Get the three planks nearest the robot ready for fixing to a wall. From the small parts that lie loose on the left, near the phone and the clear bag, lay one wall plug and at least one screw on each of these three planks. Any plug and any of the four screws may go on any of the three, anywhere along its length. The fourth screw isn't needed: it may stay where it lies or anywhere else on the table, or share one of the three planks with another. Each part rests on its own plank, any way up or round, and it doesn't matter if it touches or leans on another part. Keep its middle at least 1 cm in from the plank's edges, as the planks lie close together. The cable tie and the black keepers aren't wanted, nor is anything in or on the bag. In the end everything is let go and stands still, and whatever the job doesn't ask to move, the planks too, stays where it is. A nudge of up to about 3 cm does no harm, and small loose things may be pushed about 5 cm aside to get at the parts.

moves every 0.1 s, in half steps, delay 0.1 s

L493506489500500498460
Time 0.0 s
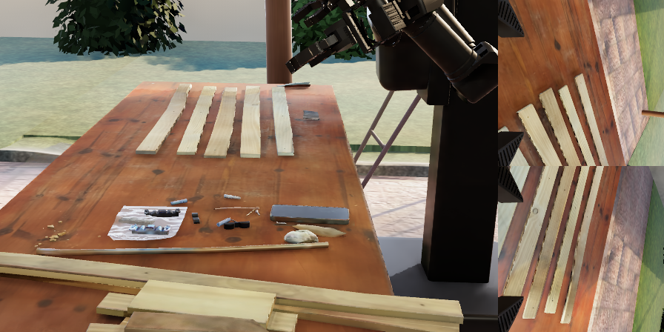C516 R542566888423560478471498596108e639578863 L525569667429559538548500588108e633571667

L487510477497500494460
L472528449492498483460
L459544428489496473460
L449562412483494460460
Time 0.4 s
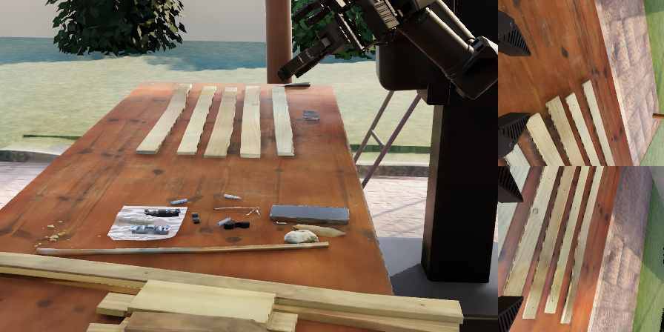C516 R542566888423560478471498596108e639578863 L521572659434566535547500588067e629566660

L444574402480492450461
L446582402477492444474
L450590401475490441488
L452596407475490441500
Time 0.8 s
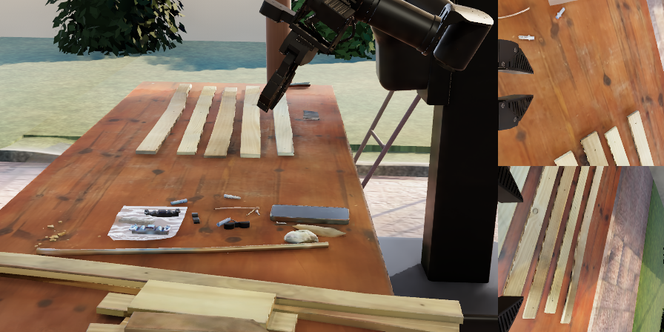C516 R542566888423560478471498596108e639578863 L509586640459589519542499591026e610546643

L457600409477490444500
L468596417482492454500
L474586423484492466500
L487560443487494477500
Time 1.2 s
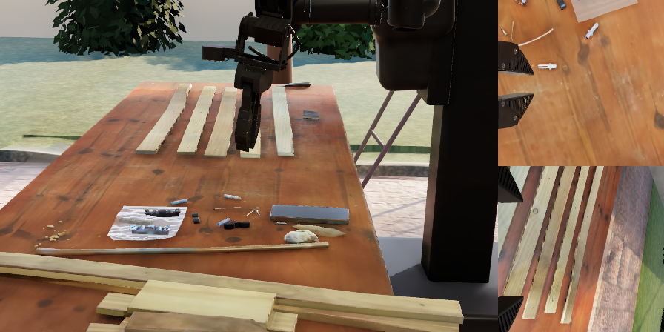C516 R542566888423560478471498596108e639578863 L499605624492600505537498593024e581526639

L499540460490496485500
L502522482497496494500
L503510492
L501502496
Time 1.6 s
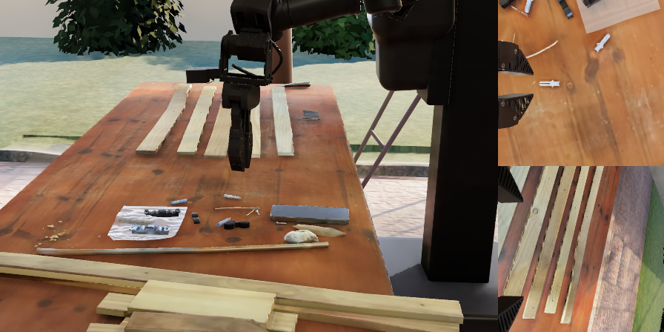C516 R542566888423560478471498596108e639578863 L497612618500600500535500594024e569520643

hold
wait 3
L492514503
L483528508
L479554509498504498500
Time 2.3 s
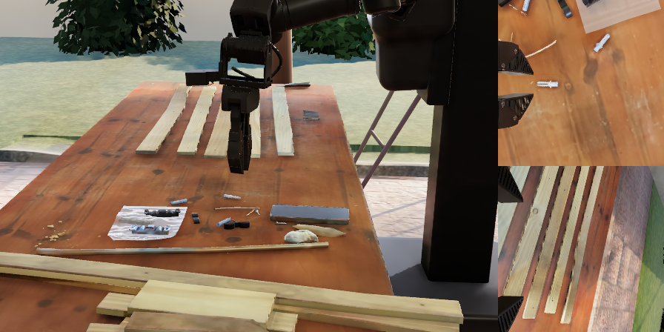C516 R542566888423560478471498596108e639578863 L496615619500600501534500594024e566521644

L477576507
L492568501
L503546496
L501524496
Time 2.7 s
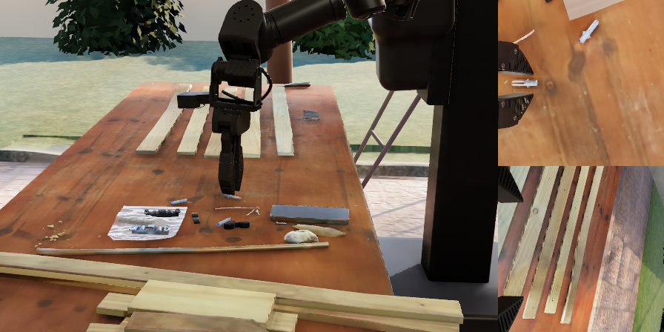C516 R542566888423560478471498596108e639578863 L493626620500600500536500593024e560523647

L500512500
L498506500
L498506500
L498506500
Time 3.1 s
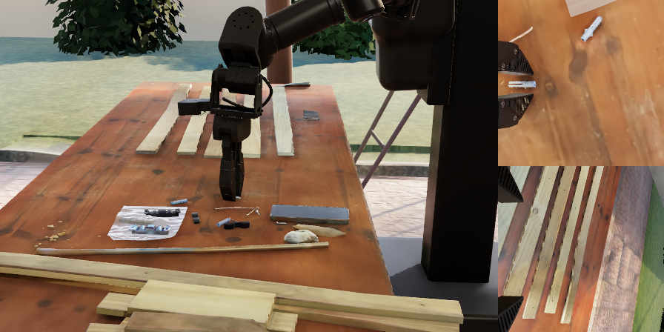C516 R542566888423560478471498596108e639578863 L493628619500600500535500594024e559524648

L500508502
L502508502
L502506502
L502506502
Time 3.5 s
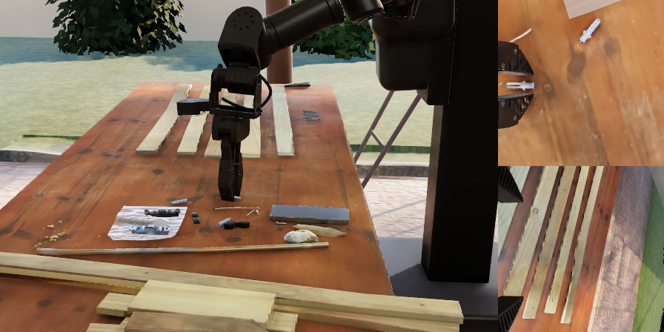C516 R542566888423560478471498596108e639578863 L492628619500600500535500594024e558524648

L502506502
L504508501
L504508501
L504506501
L504506501
L504506501
L504506501
L504506501
L504506501
L504506501
L504502501500502498476
L504498501500502498476
L504498500498502500484
L502500500500500500494
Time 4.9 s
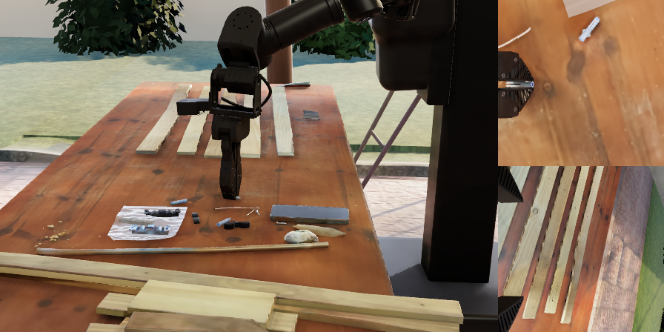C516 R542566888423560478471498596108e639578863 L492628620500600500536500593007e558524648

L502490500500500500494
L500482500500500500494
L499466510
L500454514
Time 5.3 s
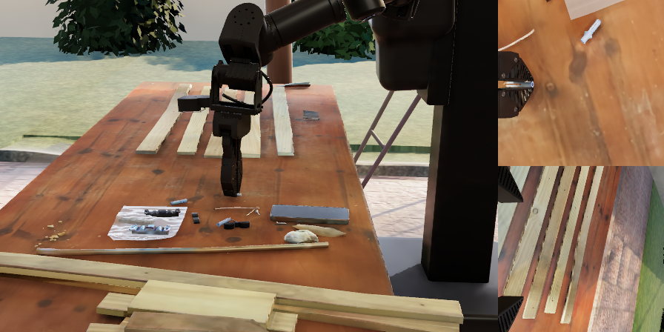C516 R542566888423560478471498596108e639578863 L493626620500600500536500593007e560523647

L498460518
L496474519
L499490510
L499496504
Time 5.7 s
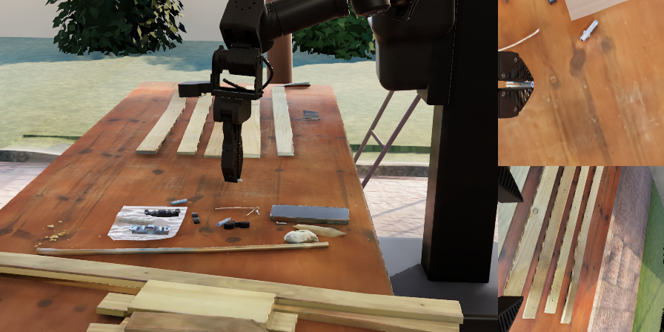C516 R542566888423560478471498596108e639578863 L493619622500600500536500593007e563521645

hold
hold
L500498514
L497494527
L492488565
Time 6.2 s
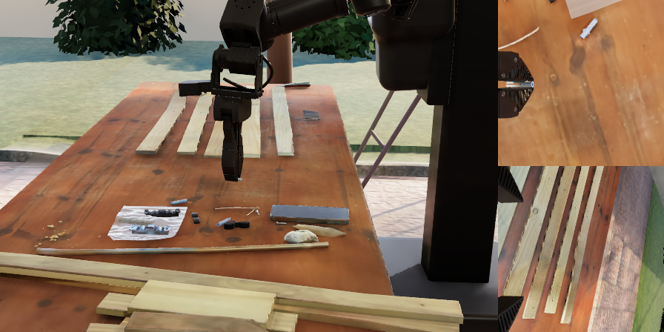C516 R542566888423560478471498596108e639578863 L493619624500600500535500594007e563521645

L487486592
L483484623
L482482635
L483486643
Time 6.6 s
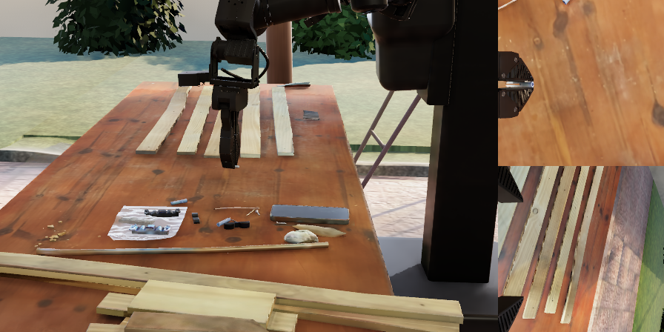C516 R542566888423560478471498596108e639578863 L491617644500600500534500594007e561519646

L485490639500502500494
L487494639
L486496637
L486502633500500500494
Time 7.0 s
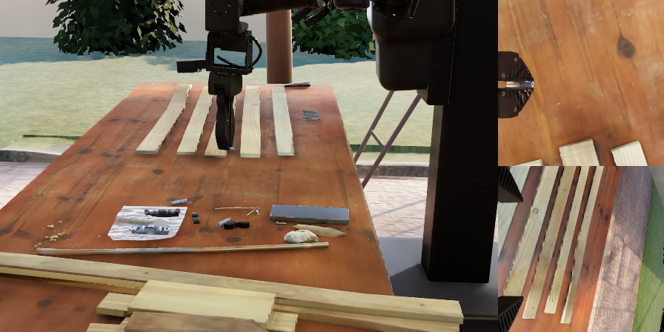C516 R542566888423560478471498596108e639578863 L488615673500600500535500594007e553518651

L484506631e447482547
L488512630e444480553
L489516626
L492528618498500498494
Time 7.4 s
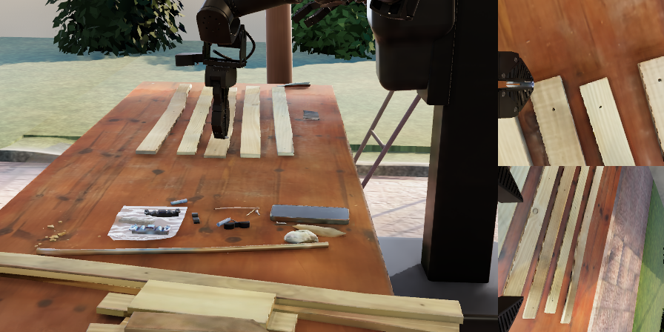C516 R542566888423560478471498596108e639578863 L485615701499600501534499594007e543517661

L495540607
L498544569
L499542540
L500532516
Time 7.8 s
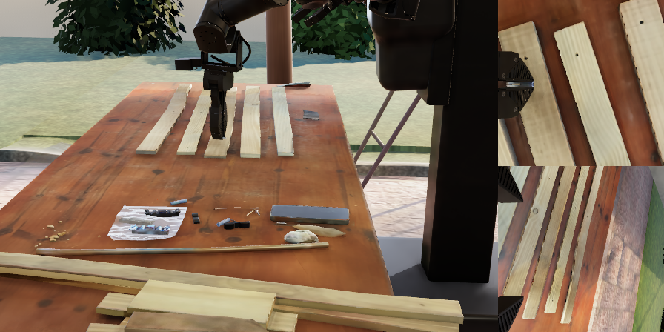C516 R542566888423560478471498596108e639578863 L483622720500600500534500594007e535518671

L503522508
L500510500500500500514
L500504500500500500514
L500502500500500500512
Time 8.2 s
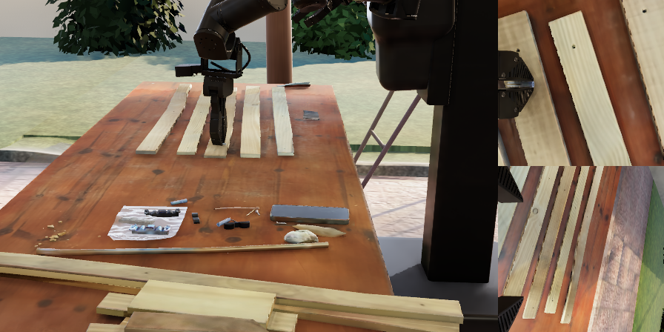C516 R542566888423560478471498596108e639578863 L483626722500600500534500594012e533520672

L500502500500500500505
hold
hold
hold
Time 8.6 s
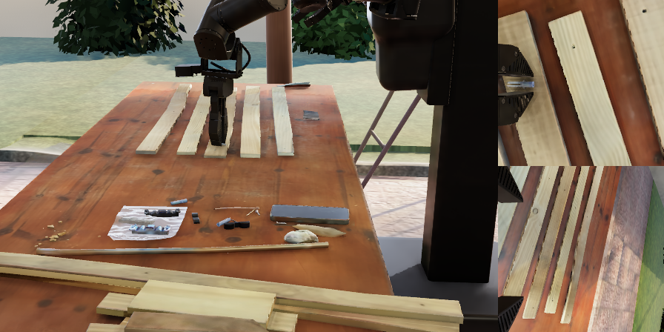C516 R542566888423560478471498596108e639578863 L483626722500600500534500594019e534520672

L499488494
L501476490
L495462458499496504500
L493456430499492506500
L491464394497482512500
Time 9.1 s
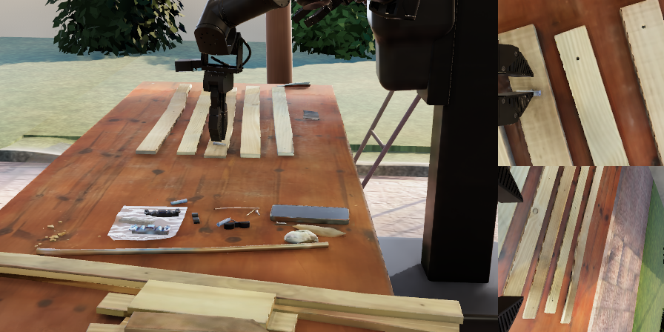C516 R542566888423560478471498596108e639578863 L483621716499600500532501595019e537518668

L491474378498474518500
L494486370499468522500
L492490372499468524500
L495496374499466526500
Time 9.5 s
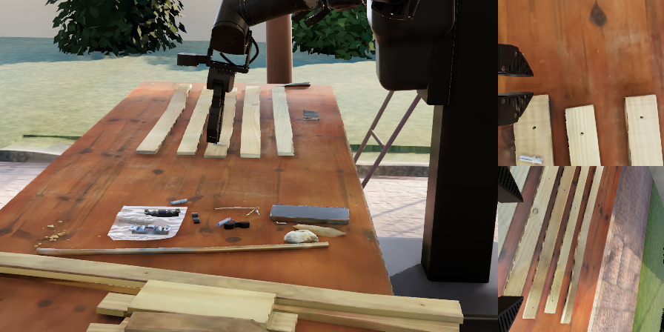C516 R542566888423560478471498596108e639578863 L480617690485599496512506599019e553519652

L492498372499462526500
L495502374499462526500
L492504372497462529500
L495510374499462526500
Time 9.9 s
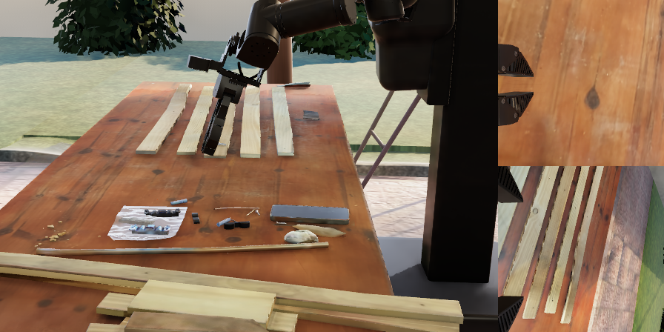C516 R542566888423560478471498596108e639578863 L477616662467594488483507598019e572525641

L497516375499464524500
L496518370499468522500
L498520367498470518500
L497520379498476514500
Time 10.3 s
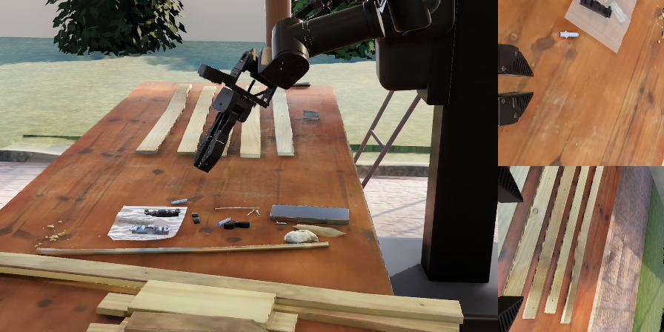C516 R542566888423560478471498596108e639578863 L475618636455586478459502591019e584529638

L500520397497482510500
L501516427499490504500
L503512455
L500506482
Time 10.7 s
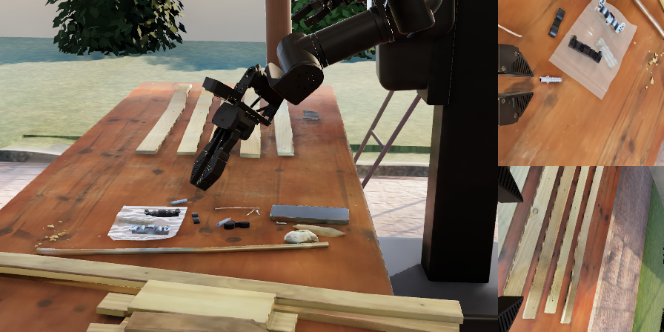C516 R542566888423560478471498596108e639578863 L474622618452583472450500586019e584530638

L501504494
hold
hold
hold
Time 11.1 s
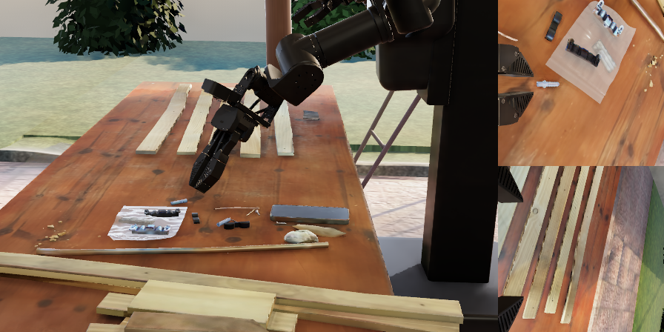C516 R542566888423560478471498596108e639578863 L474622616452583472449500586019e583529639

hold
L489502495
L478504489
L461508475
L447512462
L460512467
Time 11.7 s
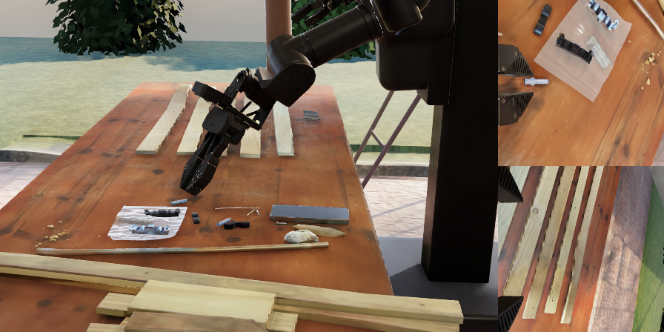C516 R542566888423560478471498596108e639578863 L468623614452583473450499587019e577528640

L479514476
L496516486
L500510496
L502508498
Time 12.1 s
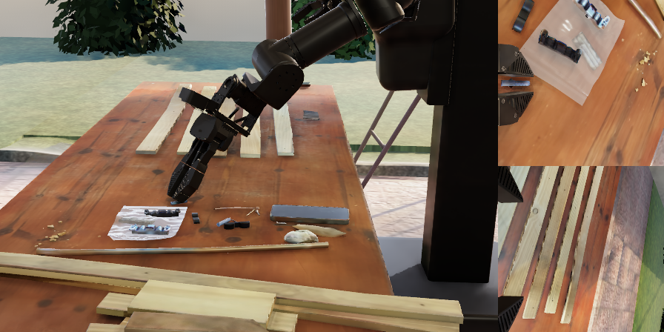C516 R542566888423560478471498596108e639578863 L464626610452583472450500586019e568528643

L500506500
L500502500500500500481
L500500500500500500481
L500500500500500500488
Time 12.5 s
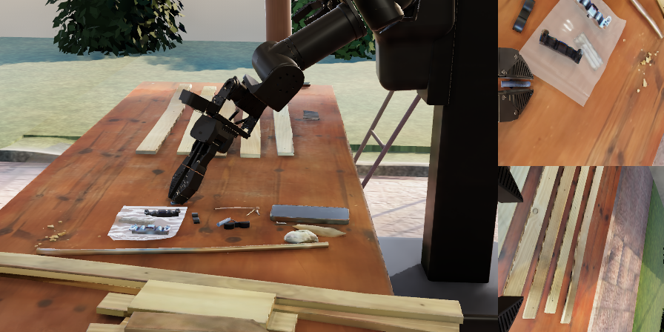C516 R542566888423560478471498596108e639578863 L464626610452583472450500586010e568528643

L500500500500500500494
L502492500500500500494
L502482500500500500494
L499462506
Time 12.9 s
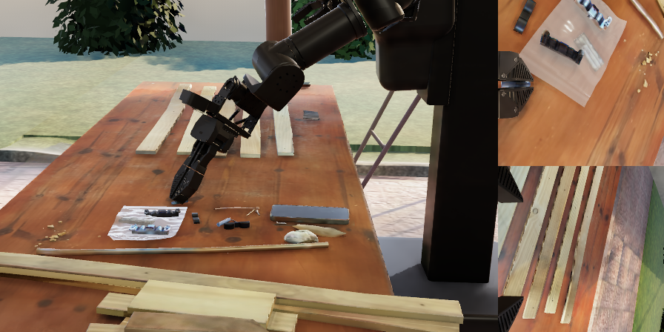C516 R542566888423560478471498596108e639578863 L464626610452583472450501586007e569528643

L494448515
L492454519
L494468519
L497484510
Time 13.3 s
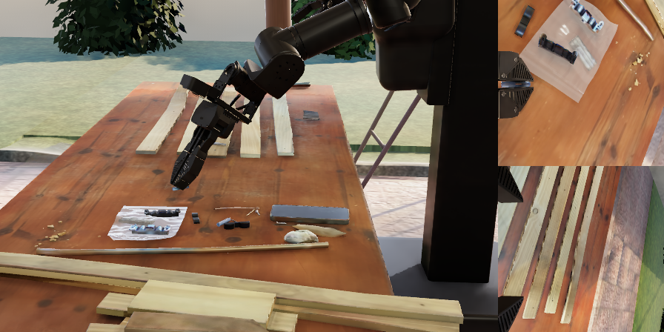C516 R542566888423560478471498596108e639578863 L464618612453583471450501586007e573527641

L497492504
L496496502
L496496502
L498496500
L498496500
L498498502
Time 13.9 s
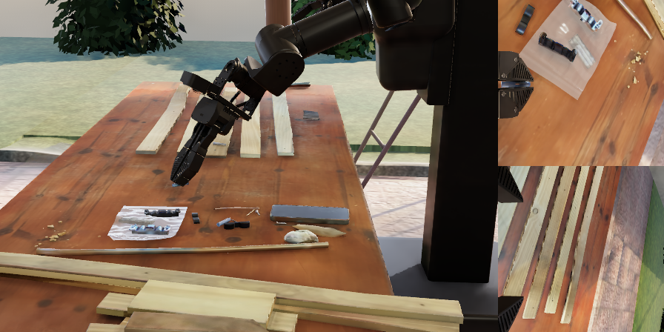C516 R542566888423560478471498596108e639578863 L464618613452583472450500586007e573527641

hold
hold
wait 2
L503496512500502500494
L509494527
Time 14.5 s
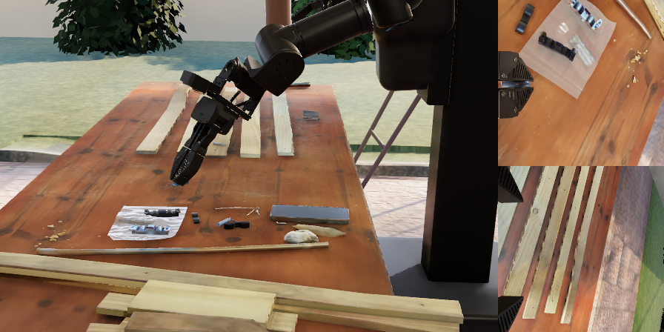C516 R542566888423560478471498596108e639578863 L464617613452583472450501587007e575527640

L520490562500510500494
L527488591502518500494
L535486621502526502494
L539484634502530502494
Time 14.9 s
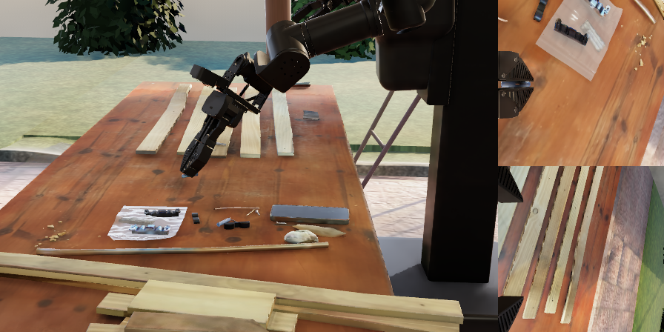C516 R542566888423560478471498596108e639578863 L469615626450583475457501590007e582528639

L544488642502534500494
L544488642500538500494
L545490640502540500494
L547492639502540500494
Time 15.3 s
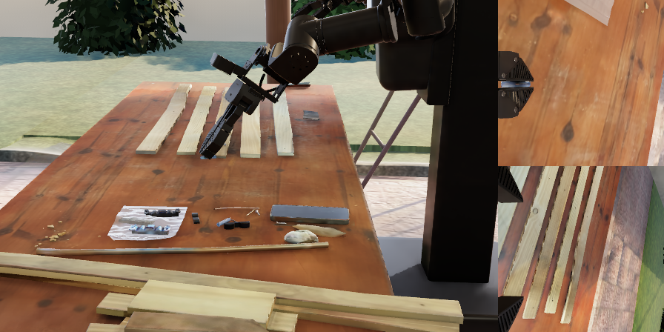C516 R542566888423560478471498596108e639578863 L478613654446583489481501598007e592531638

L547496637502540500494
L549500639502540500494
L551504637500538500494
L553510639500536498494
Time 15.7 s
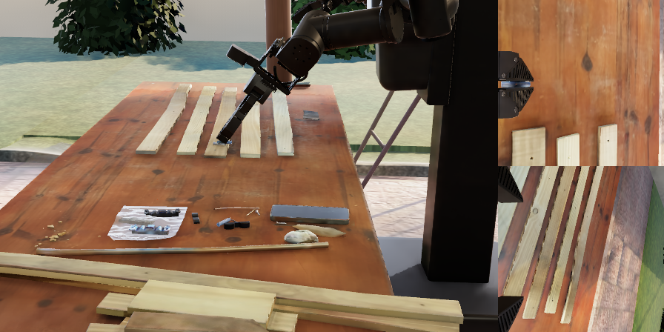C516 R542566888423560478471498596108e639578863 L487612681444582504509500600007e594532637

L553514639500532498494
L553518637500530498494
L554530626502522498494
L548538613502514498494
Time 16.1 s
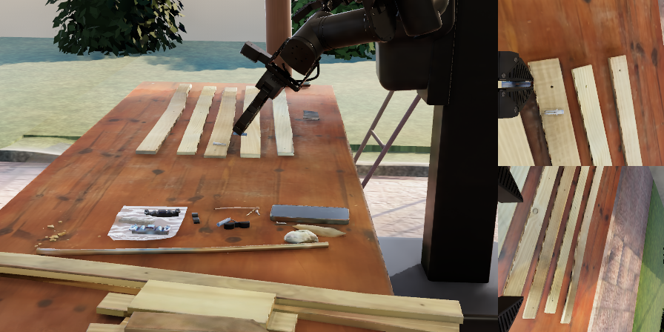C516 R542566888423560478471498596108e639578863 L496614708445582516529501596007e587530638

L540546578500508496494
L528546549
L517536522
L511526507
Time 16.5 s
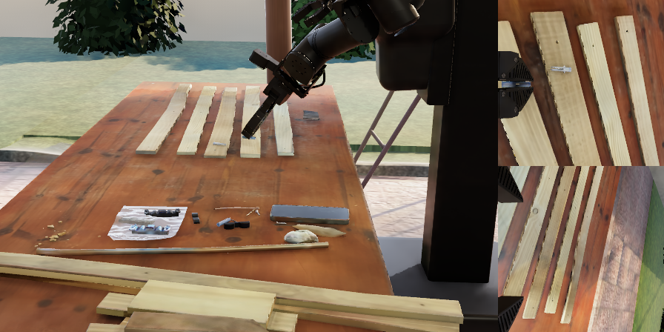C516 R542566888423560478471498596108e639578863 L502621723447582519534500594007e575529641

L504514498500500498514
L504508500500500498514
L504506500500500498512
L504506500500500498505
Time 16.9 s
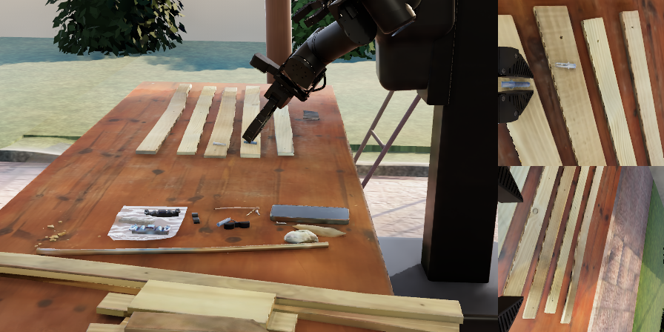C516 R542566888423560478471498596108e639578863 L502622723447583519534500594017e574529641

L504506500
L504506500
hold
hold
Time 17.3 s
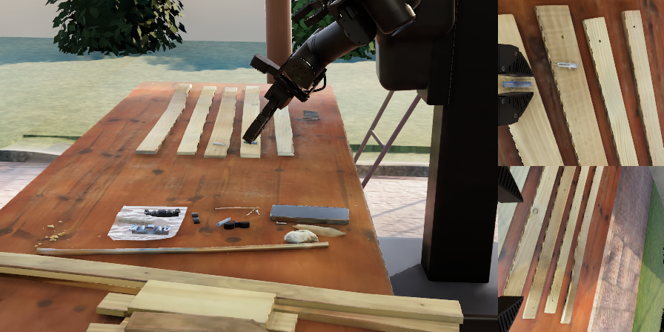C516 R542566888423560478471498596108e639578863 L503623723447583519534500594020e574529641

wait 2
L499486494
L501474488
L496456452498504500493
L498450420496508499493
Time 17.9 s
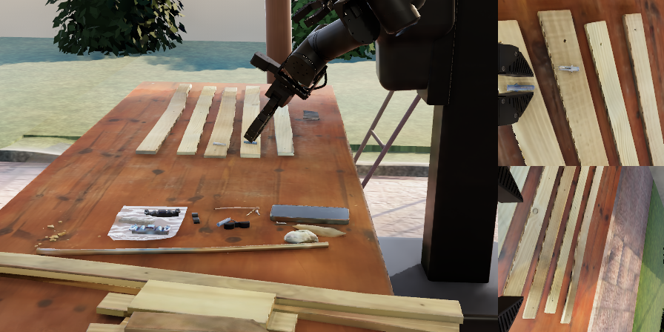C516 R542566888423560478471498596108e639578863 L504621720449584519535500594019e578530640

L492454382490514497494
L489462364483520496500
L488472348479522494500
L490478352479526493500
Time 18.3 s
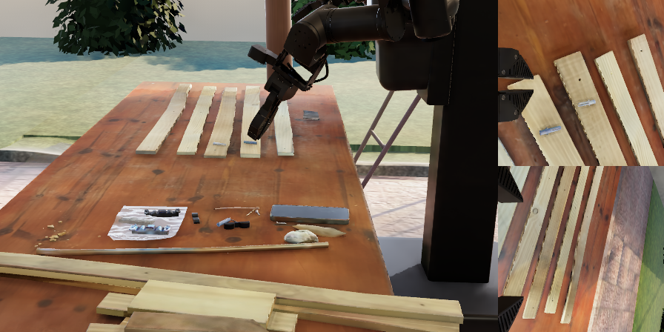C516 R542566888423560478471498596108e639578863 L505615697457588518549506587013e596532637

L496484351476528489500
L502490355476532487500
L505498356476532485500
L508504354476534483500
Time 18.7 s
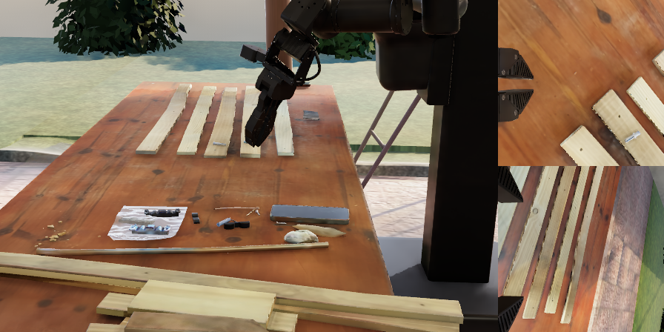C516 R542566888423560478471498596108e639578863 L505612667468594512569514571013e600530637

L508506352474534483500
L508508352474532485500
L508510354476530485500
L508510352478530485500
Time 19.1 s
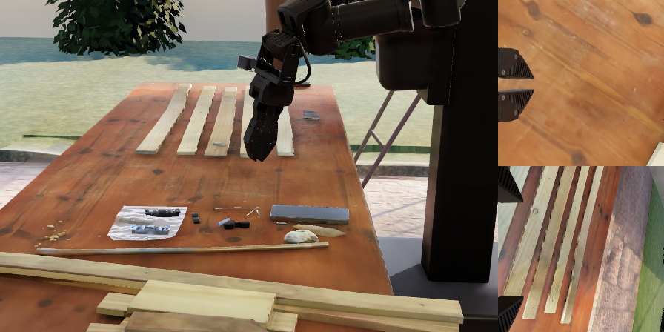C516 R542566888423560478471498596108e639578863 L506613638481598501587516547013e598526637

L506510352480526488500
L506510348481522490500
L507512362485518492500
L505514378489512493500
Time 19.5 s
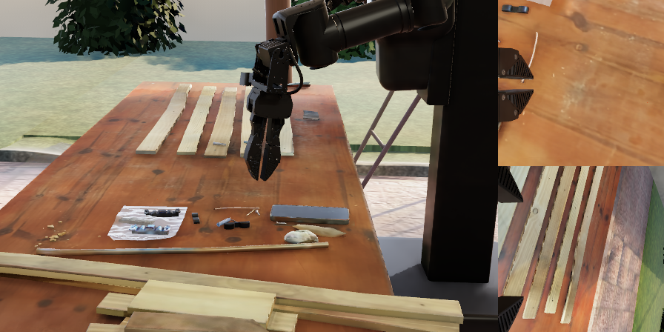C516 R542566888423560478471498596108e639578863 L507615609488599491596514526013e590526637

L507512412493504495500
L507506443
L503504473
L501502490
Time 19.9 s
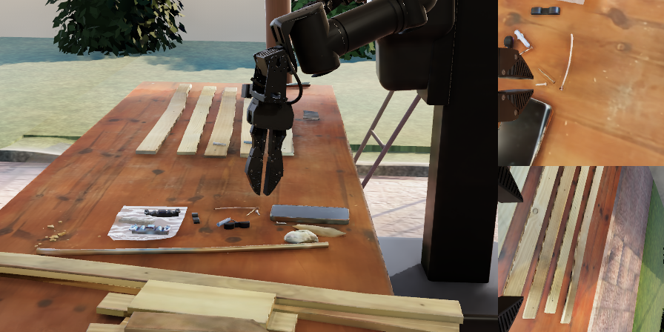C516 R542566888423560478471498596108e639578863 L508617593491599487597512522013e581528639

hold
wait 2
L498508500498498496500
L496516499495496493500
L496532500490490483500
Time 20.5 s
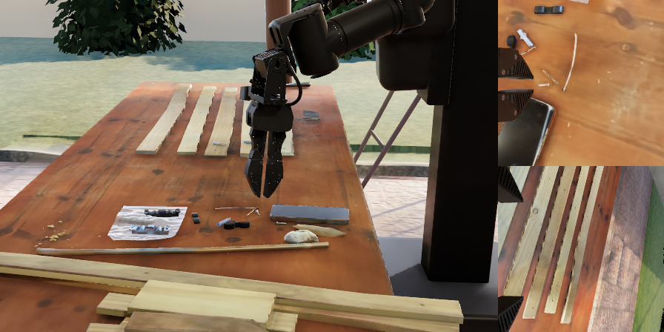C516 R542566888423560478471498596108e639578863 L508618593493599486597510523013e579528640

L500544498487486473500
L498540502492492481500
L502526498497496494500
L509514489
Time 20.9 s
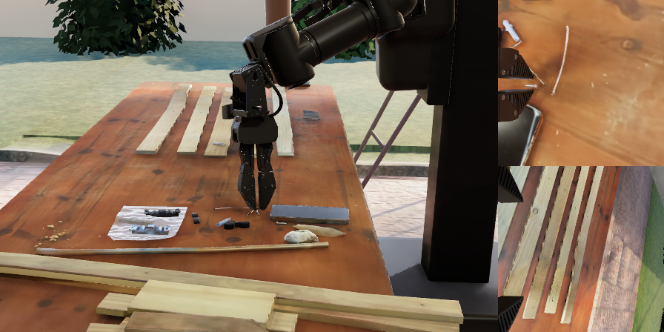C516 R542566888423560478471498596108e639578863 L506626594506598480596500528013e569531643

L503510496
L500506500
L502504500
L500504500500500500487
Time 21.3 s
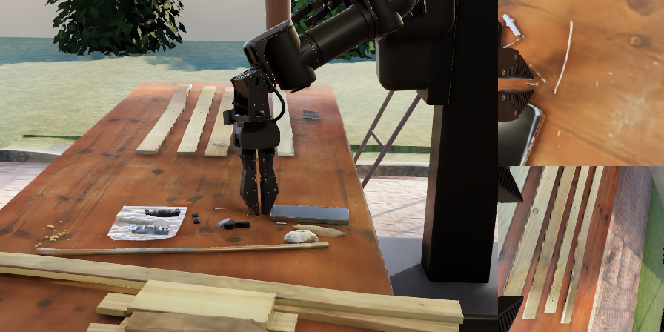C516 R542566888423560478471498596108e639578863 L507627593506598480596500529013e569532643

L500502500500500500487
L500500500500500500493
hold
L500492502
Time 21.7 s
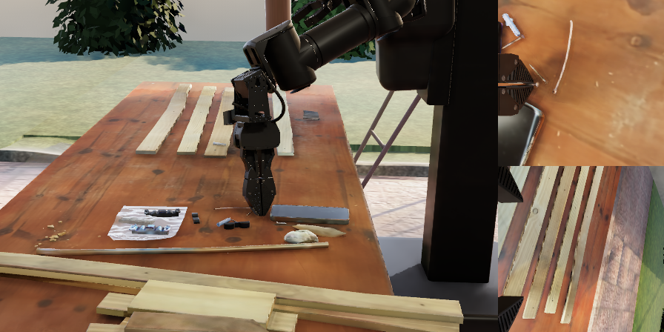C516 R542566888423560478471498596108e639578863 L507628593506598480596500529003e569532643

L500482502
L499464506
L497448510
L494458517
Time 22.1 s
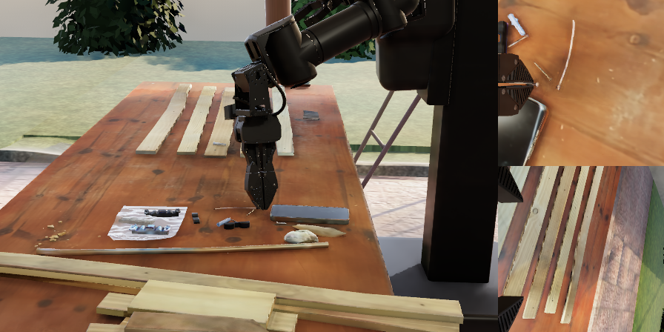C516 R542566888423560478471498596108e639578863 L509622594508598480596499529003e572530642

L492472517
L495486511
L496492502
L498496498
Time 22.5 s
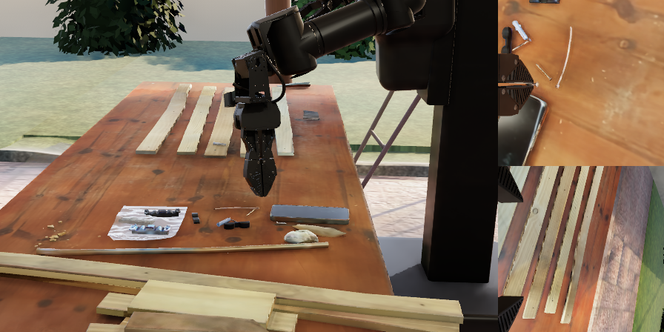C516 R542566888423560478471498596108e639578863 L508619596506598480596500529003e575529641

L498496498
L498496498
L498496498
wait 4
L502498514500502500498
L505496528
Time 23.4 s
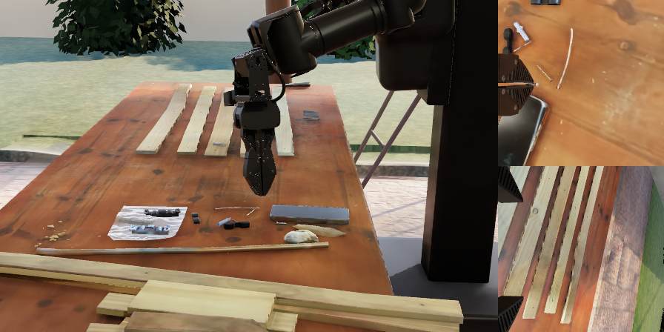C516 R542566888423560478471498596108e639578863 L508618596506598480596500529003e576528640

L508492564502508500498
L509490592502512500498
L511490622504518501498
L515490637506520501498
